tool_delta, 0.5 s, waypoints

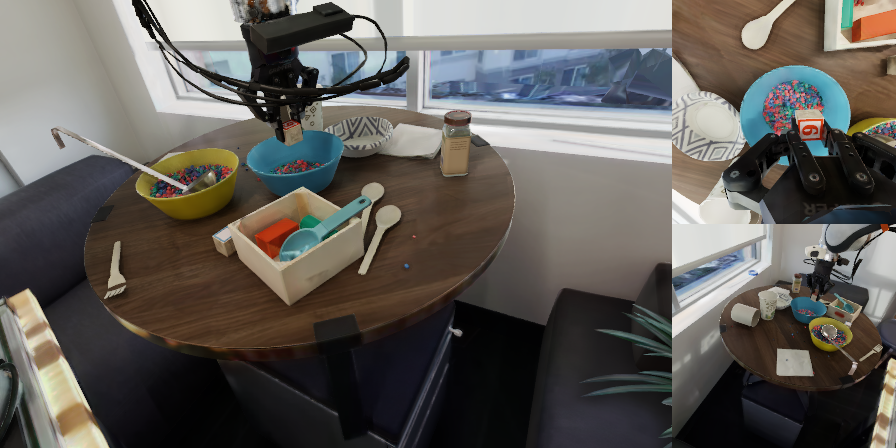R -106 240 591, 0 100 2, -80 1 -60, 30. Camera 354, -7 60 80, 99 11 0

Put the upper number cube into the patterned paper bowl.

R458329512498502469470
